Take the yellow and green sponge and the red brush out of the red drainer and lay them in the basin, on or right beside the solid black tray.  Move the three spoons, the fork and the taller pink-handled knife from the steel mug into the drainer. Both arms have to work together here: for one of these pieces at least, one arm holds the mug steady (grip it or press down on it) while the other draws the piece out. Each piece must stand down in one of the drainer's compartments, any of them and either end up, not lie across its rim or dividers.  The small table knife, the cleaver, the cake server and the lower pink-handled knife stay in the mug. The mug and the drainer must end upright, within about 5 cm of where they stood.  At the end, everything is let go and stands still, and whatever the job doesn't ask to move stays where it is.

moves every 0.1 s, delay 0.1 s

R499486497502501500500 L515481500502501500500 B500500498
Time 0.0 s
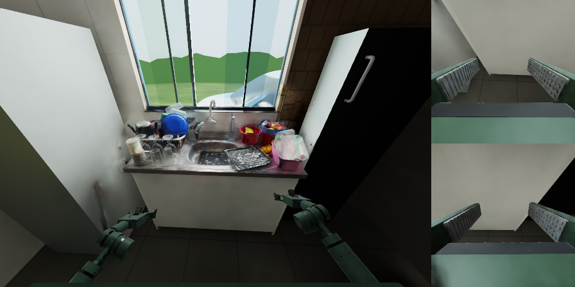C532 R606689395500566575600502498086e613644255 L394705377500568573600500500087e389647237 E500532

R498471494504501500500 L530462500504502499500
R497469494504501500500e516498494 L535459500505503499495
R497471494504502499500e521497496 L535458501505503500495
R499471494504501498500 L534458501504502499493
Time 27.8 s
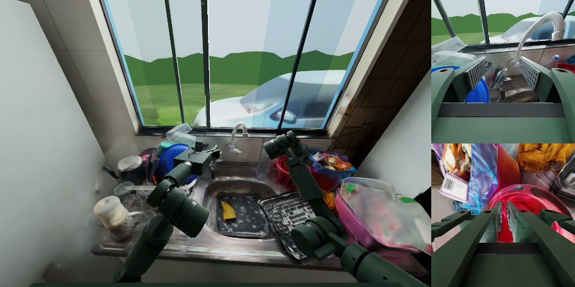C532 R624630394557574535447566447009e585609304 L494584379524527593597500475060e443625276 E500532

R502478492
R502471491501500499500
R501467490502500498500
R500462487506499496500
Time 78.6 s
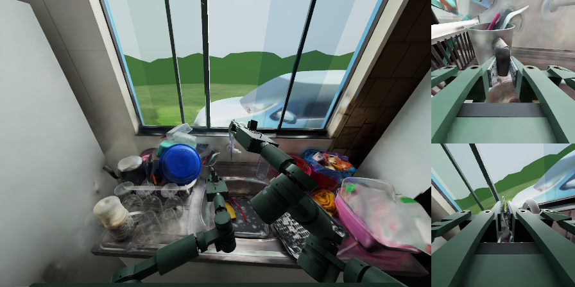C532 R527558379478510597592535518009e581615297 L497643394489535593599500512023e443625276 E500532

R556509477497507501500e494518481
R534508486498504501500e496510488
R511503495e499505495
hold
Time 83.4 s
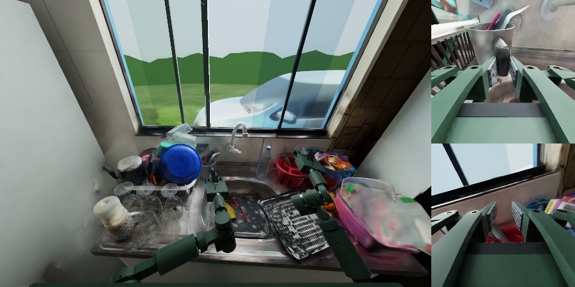C532 R620609411527510596593522471030e605642265 L496643394489535593599500512023e443625276 E500532

hold
R498492491
R495484483
R489479480501500503500
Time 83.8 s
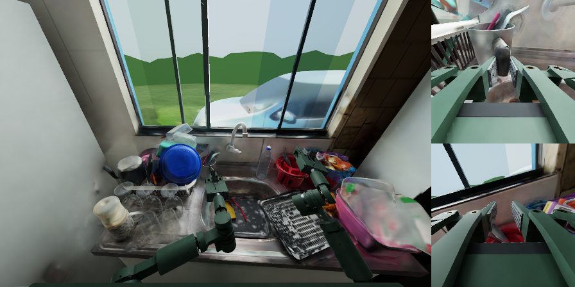C532 R619606408528510596593522471030e604642265 L496643394489535593599500512023e443625276 E500532

R486476477502499506500
R482473476503497509495
R479472475503497512495
R478471473503497513492
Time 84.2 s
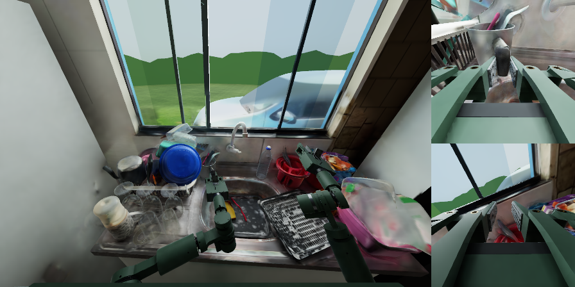C532 R611594396524511597589536474026e598642264 L496643394489535593599500512023e443625276 E500532

R477469473504496513500
R487482486502498507500
R497496498
hold
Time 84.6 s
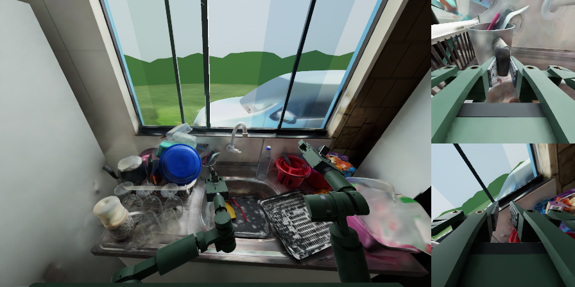C532 R606586389520511598585547478022e592641266 L496643394489535593599500512023e443625276 E500532

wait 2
R484505506499497501500e499499502
R444518520495491504500e494494512
R404531529490487507500e488487524
R385537525486485507500e484482531
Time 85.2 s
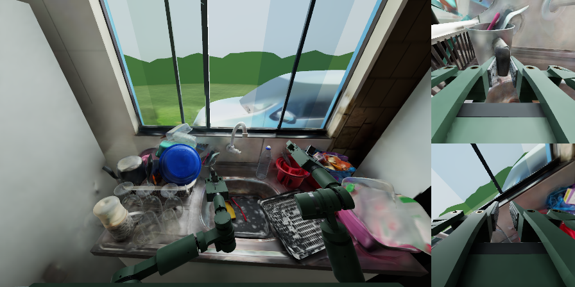C532 R582594397507520598584551484022e590638271 L496643394488534593599500512023e443625276 E500532

R390539516485487504500e483480530
R414532507488492502500e486482524
R451520501493496500500e492488514
R484506500e497496505
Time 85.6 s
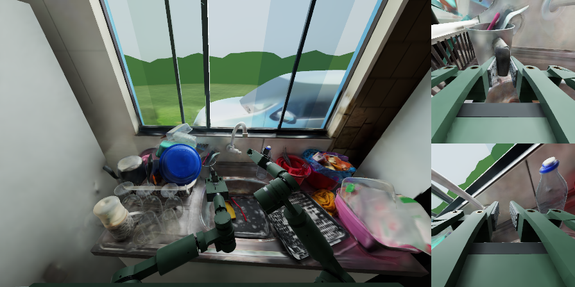C532 R545609401492537592585552486022e584632280 L496643394489534593599500512023e443625276 E500532

R497501500
hold
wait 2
R494501502500499501500e499498502
R477503507498496501500e496494508
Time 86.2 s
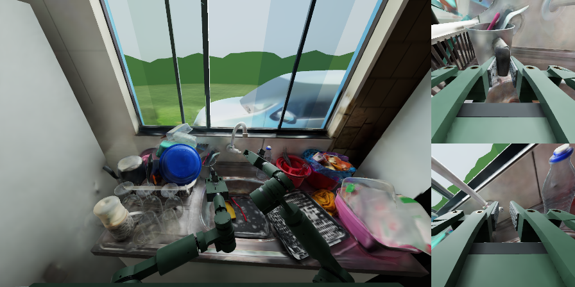C532 R543609401492537592585552487022e583630282 L497643394489535593599500512023e443625276 E500532

R457507512497493501500e492487515
R443509515496491501500e489482519
R437513515494491501500e486476522
R436514514494491502500e486473523
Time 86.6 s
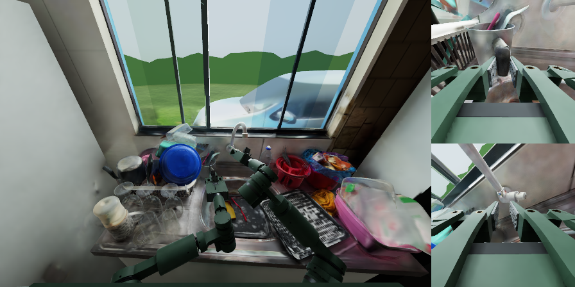C532 R519614407479544587585553494022e579623289 L496643394488535593599500512023e443625276 E500532

R441516512493492502500e486471521
R450515511492494502500e485470519
R460512510493496502500e486471516
R471509508495498502500e488475512
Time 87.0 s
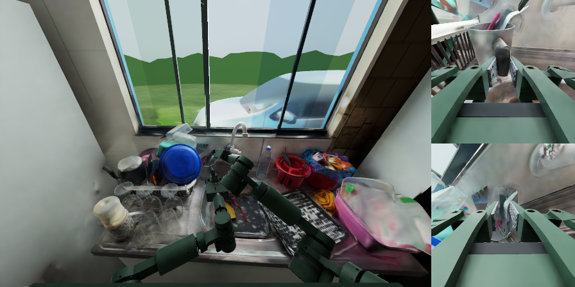C532 R496621412469552579583556496022e573611297 L496643394489534593599500512023e443625276 E500532

R481507507496500501500e491481509
R491504504e494487505
R497500501e499496502
hold
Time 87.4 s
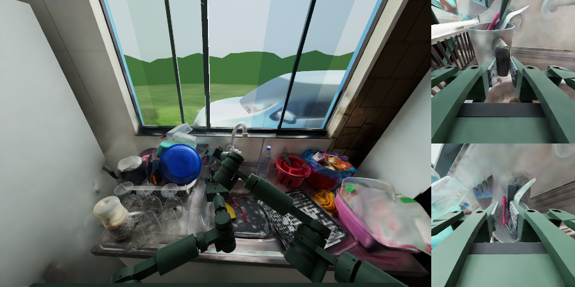C532 R491623414468555577582556494022e570605300 L496643394489534593599500512023e443625276 E500532

hold
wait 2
R499501503499500501500
R497503506
R498502505
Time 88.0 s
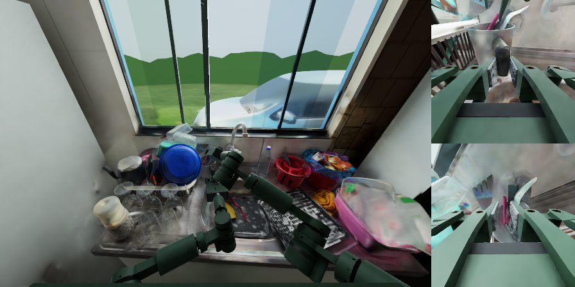C532 R490624415468555577582557494022e570604300 L496643394489534593599500512023e443625276 E500532

R498502504
R498502504
R498502504
R498502504
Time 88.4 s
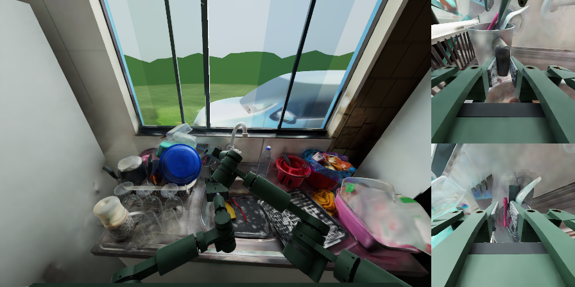C532 R489625417468555577582557493022e569602301 L496643394489534593599500512023e443625276 E500532

R498502504
R498502503
R498501503499500501500
R499501502
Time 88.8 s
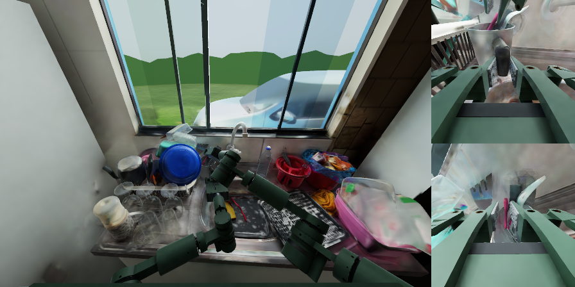C532 R488626419467556576582557493022e568601301 L496643394489534593599500512023e443625276 E500532

R499501502
R499501502
R499501502
R499501502
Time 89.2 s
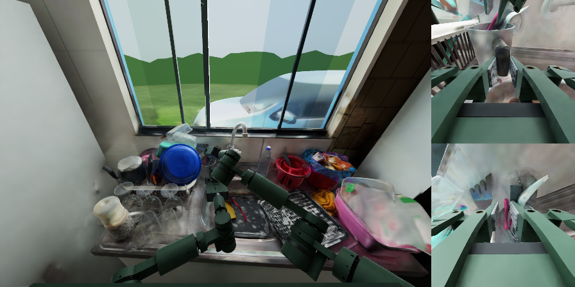C532 R488626419467556576581558493022e567600301 L496643394489534593599500512023e443625276 E500532

R499501501
R499500501
R499500501500500500495
R499501502500500500495
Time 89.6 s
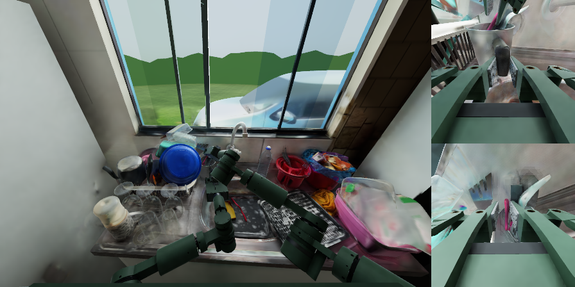C532 R488626420467556576582557493021e567599302 L496643394489534593599500512023e443625276 E500532

R499501502500500500495
R500501501500500500495e504498503
R499501501500500500495e504498503
hold
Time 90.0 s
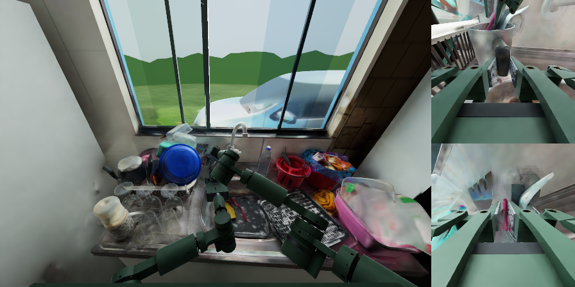C532 R487627421467556576581558493013e567599302 L496643394489534593599500512023e443625276 E500532

R500501501
R500502502
hold
R500500500500500500495
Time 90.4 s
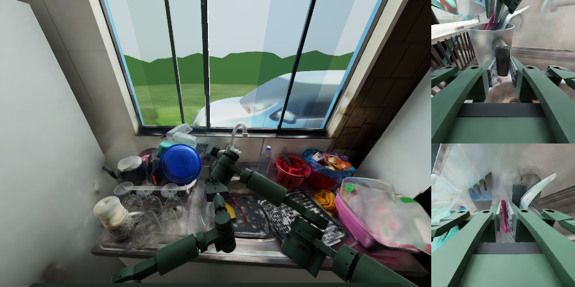C532 R487627421467555576581558493012e567598302 L496643394489534593599500512023e443625276 E500532

R500500500500500500495
R500500500500500500495
R500501500500500500495
R500501500500500500495
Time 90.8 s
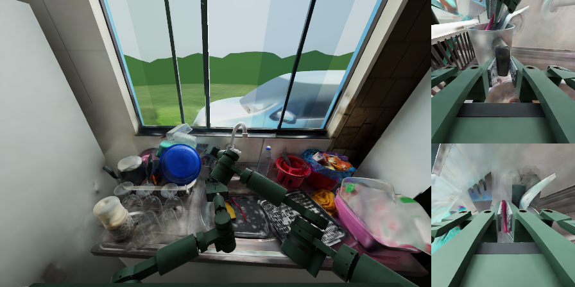C532 R487627421467556576581558493009e567598302 L496643394488534593599500512023e443625276 E500532

R500500500500500500505
hold
hold
hold
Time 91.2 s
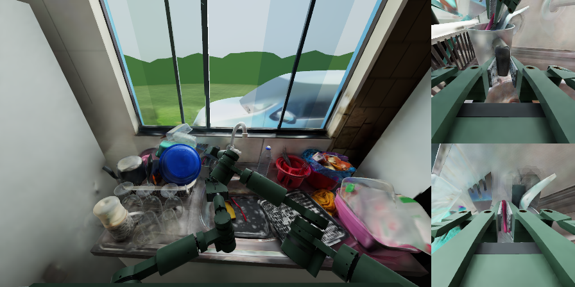C532 R487627421467556576582558493009e567598303 L496643394488534593599500512023e443625276 E500532

R502490500
R504481500
R502474498503499499500
R500471495506497498500
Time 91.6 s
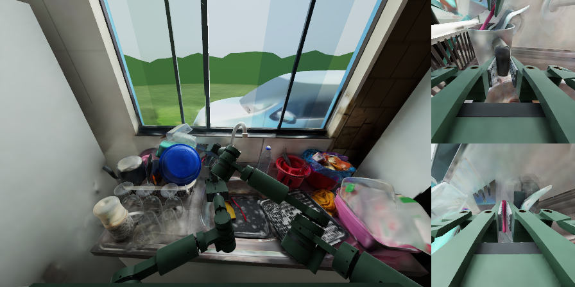C532 R488620421467555577582557494008e569598303 L496643394488534593599500512023e443625276 E500532

R496465489512495497500
R495461486516494496500
R495461484515493495500
R495460484516493495500
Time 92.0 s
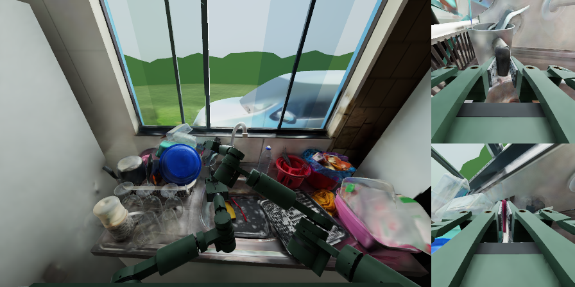C532 R486603415463539584585551514008e574603303 L496643394489534593599500512023e443625276 E500532

R497461481515495496500
R499462477513497496500e503515492
R502463470511500497500e495515488
R505466464509503498500
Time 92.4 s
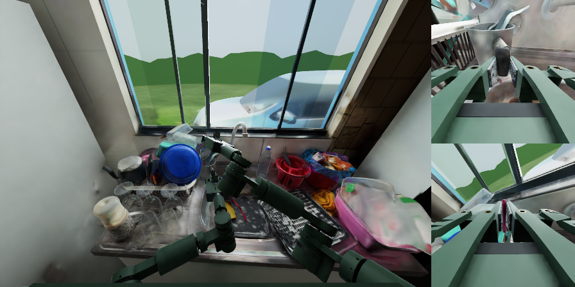C532 R486587407461525589587542526008e576607301 L496643394489534593599500512023e443625276 E500532

R505465462509504497500
R506463461509504498500
R502479478505501499500
R498496495
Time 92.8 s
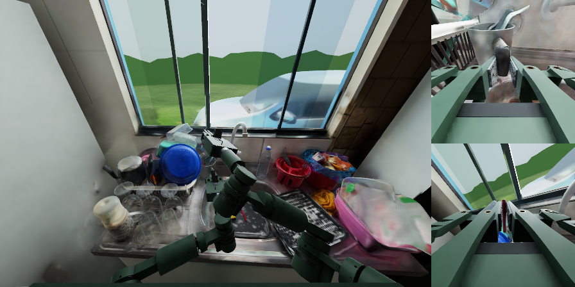C532 R489572391466514593589536527008e573610298 L496643394489534593599500512023e443625276 E500532

Re497503496
Re497503496
hold
hold
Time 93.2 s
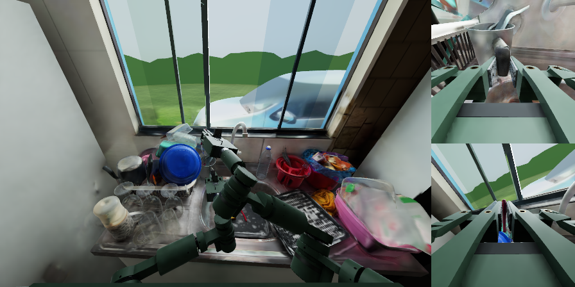C532 R489572391466514593589536527008e573610298 L496643394489534593599500512023e443625276 E500532

hold
hold
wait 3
R508498496500502501500e499504496
R528495486499505502500e497514487
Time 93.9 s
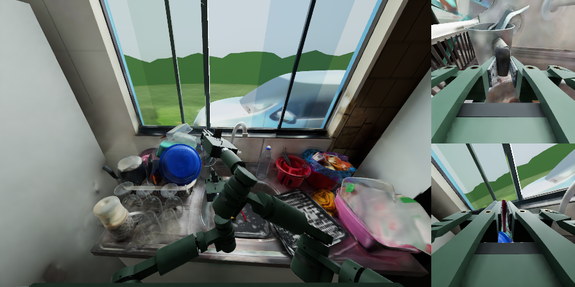C532 R490572390468514594590536526008e572612295 L496643394489534593599500512023e443625276 E500532

R555495477497509504500e494523477
R579502473494513506500e493527470
R589514472491514507500e493526468
R581522475490513507500e494521471
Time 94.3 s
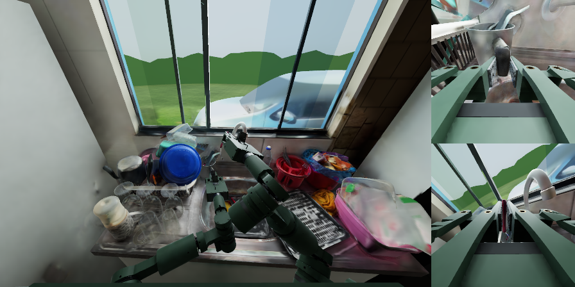C532 R523573379484521597590544505008e570620286 L496643394489534593599500512023e443625276 E500532

R552519483493509505500e495512481
R518508493497503502500e498504493
R502501499
hold
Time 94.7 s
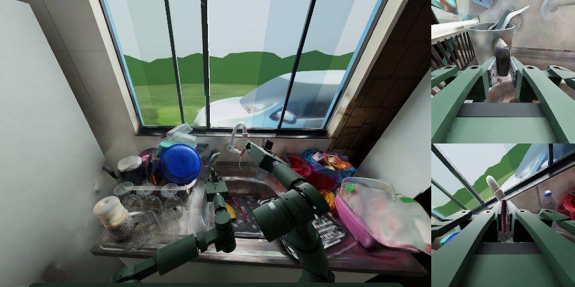C532 R537578375491526596588548495008e569625280 L496643394488534593599500512023e443625276 E500532

hold
hold
R513507509499501500500e508504501
R548523530498505500500e529513504
R591536548497510501500e552520504
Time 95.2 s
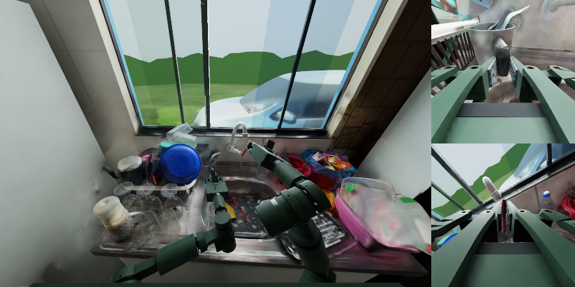C532 R546582381493528596587548492008e576627281 L496643394489534593599500512023e443625276 E500532

R625538550497514501500e565520502
R637526539500515501500e568516498
R623512523502514501500e559511494
R582504509502509501500e538505494
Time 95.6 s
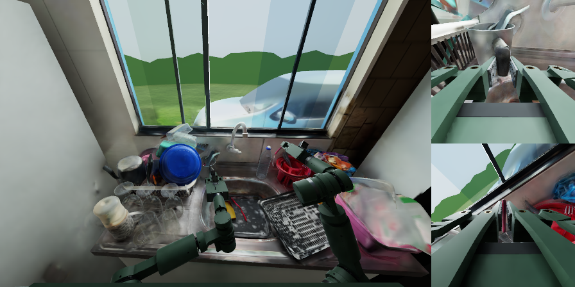C532 R601593398513528595583550474008e598634281 L496643394489534593599500512023e443625276 E500532

R530501502501503501500e514502496
R505501499
hold
hold
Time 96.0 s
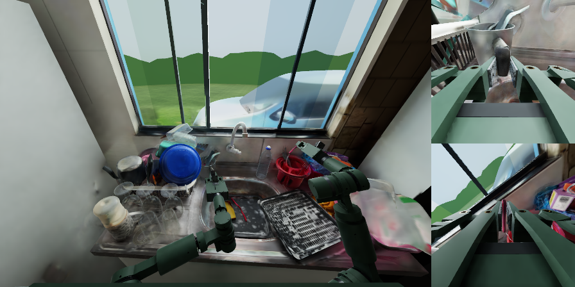C532 R608594399515528595582551472008e605635279 L496643394488534593599500512023e443625276 E500532

hold
R500506501
R500511501
R500513500
R500513500
R500513500
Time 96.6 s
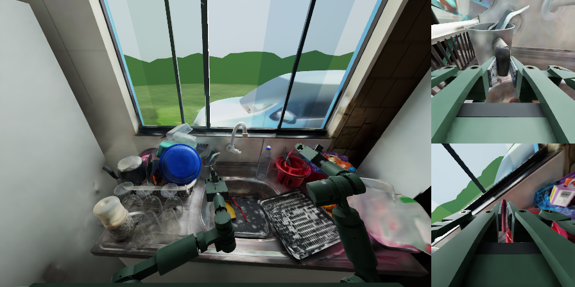C532 R608599399515527595582551472008e606637276 L496643394488534593599500512023e443625276 E500532

R500513500
R500513500
R501513500
R501514500
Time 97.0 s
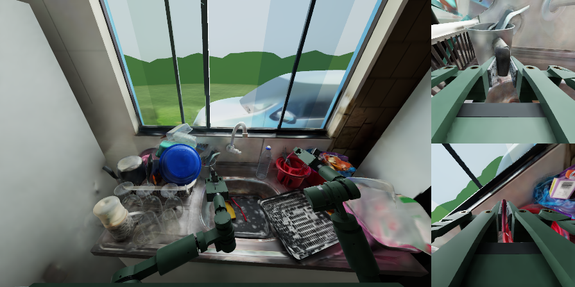C532 R608604399515527595582551472008e606639271 L496643394489534593599500512023e443625276 E500532

R500514499
R500513499
R501513500
R501513500
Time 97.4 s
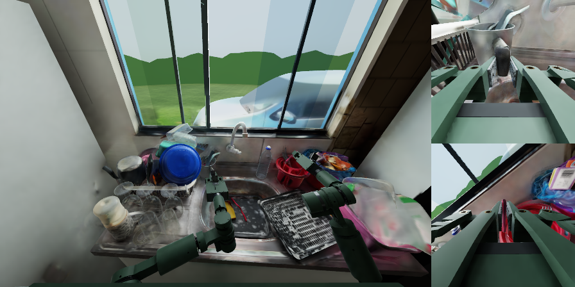C532 R608610399515527595582551472008e606641267 L496643394489534593599500512023e443625276 E500532

R500513500
R500514500
R501514499
R501513499
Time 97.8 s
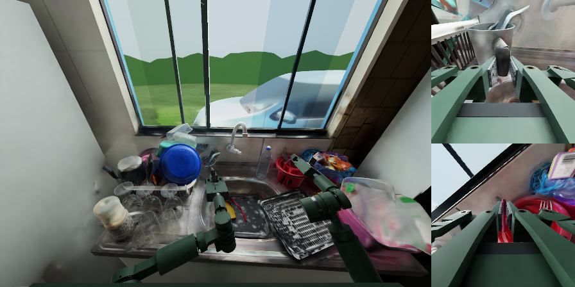C532 R608615399515527595582551472008e607643262 L496643394489534593599500512023e443625276 E500532

R501513500
R500513500
R500513500
R501508500500500499526
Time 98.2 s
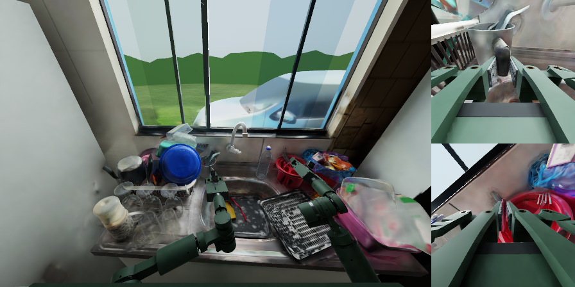C532 R608620399515527595582551472008e607644259 L496643394489534593599500512023e443625276 E500532

R501502499500500499526
R500500499500500500520
R500500500500500500505
hold
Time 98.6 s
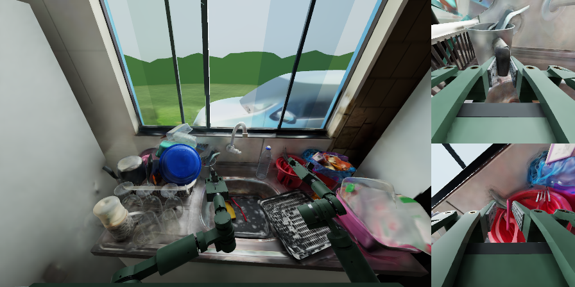C532 R608621399515527595582550472032e607644258 L496643394489534593599500512023e443625276 E500532

hold
hold
R498492492
R497484484
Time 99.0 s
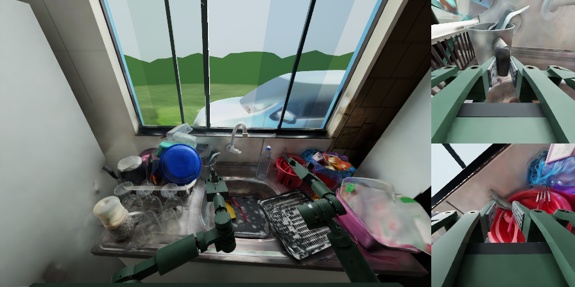C532 R608620397516527595582550472032e606644258 L496643394489534593599500512023e443625276 E500532

R493479479501500503500
R489477476501500506500
R485473474501499509500
R481469473502499512500
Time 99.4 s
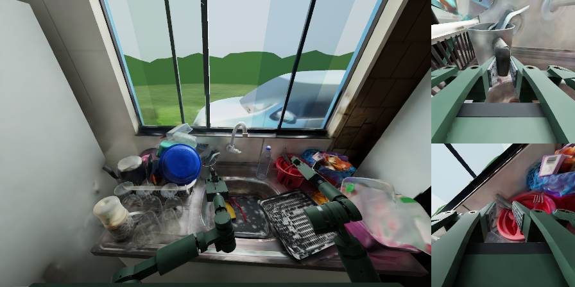C532 R605612388514528595578556472032e603644257 L496643394489534593599500512023e443625276 E500532

R480469473502499513500
R481470473502499513500
R489482486502499507500
R497495498
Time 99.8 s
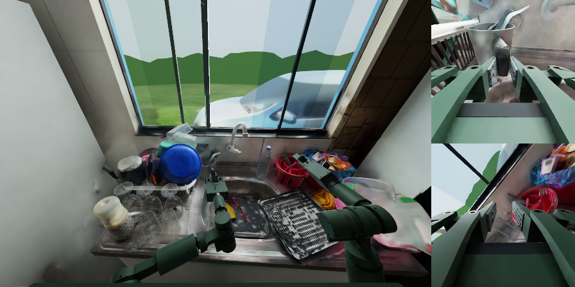C532 R597599377507527596567570475033e594643260 L496643394489534593599500512023e443625276 E500532

hold
hold
R490500506501499501500e501500501
R463501521503495503500e505500502
R433508534505490504500e510499503
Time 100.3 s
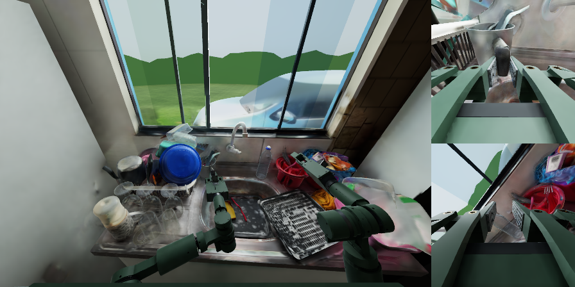C532 R589599381503524597566572480033e595643261 L496643394489534593599500512023e443625276 E500532

R413520536504487505500e513500503
R409533528502486507500e513499503
R424537516500487507500e512500501
R454530507498492503500e507500501
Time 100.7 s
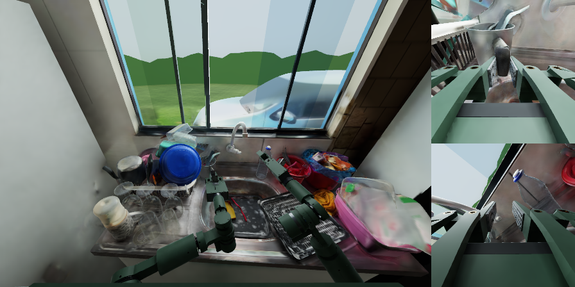C532 R555608393483519597561579495033e599643262 L496643394489534593599500512023e443625276 E500532

R485512502e502500501
R498501500
hold
hold
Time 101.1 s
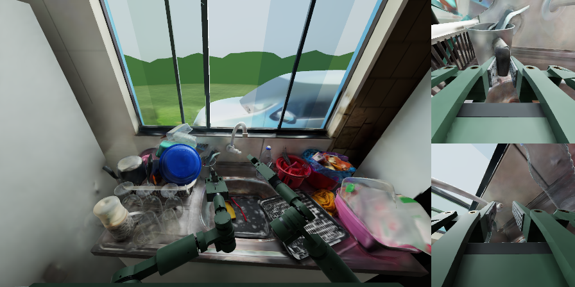C532 R547614394478520596560580497033e601642263 L496643394489534593599500512023e443625276 E500532

hold
R493499503501499501500e501499502
R475499511503496503500e503497510
R455501519504492505500e505493520
R444505523504489506500e506489527
R442511523503488505500e506486530
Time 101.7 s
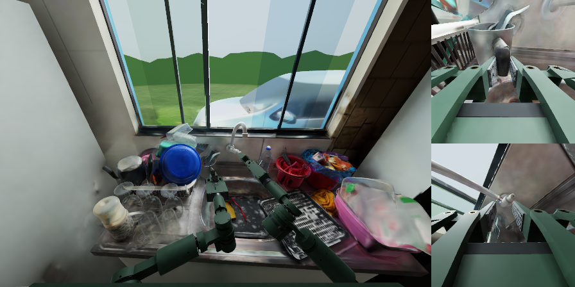C532 R532614400468514594555584506033e602640268 L496643394489534593599500512023e443625276 E500532

R448518521501488505500e506484530
R460521518499489504500e506485526
R474520515498492502500e505487521
R486513509499495501500e503492513
